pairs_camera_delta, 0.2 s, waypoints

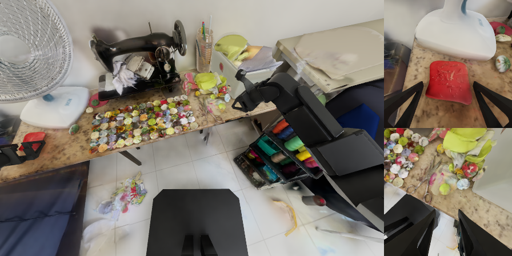R 191 -102 540, -36 12 92, 71 -61 36, 45. L -648 67 511, -11 -38 92, 99 -13 7, 99. Base. Camera 500, 0 -50 -87

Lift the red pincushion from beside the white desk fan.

R: position x=+11 y=+6 z=-2 rotation rx=-0.4 ry=+1.1 rz=-0.6 grip=+1 | L: position x=+0 y=+1 z=+2 rotation rx=+0.0 ry=+0.0 rz=+0.1 grip=-1 | base forward=+0 left=+0 turn_left=+0.0
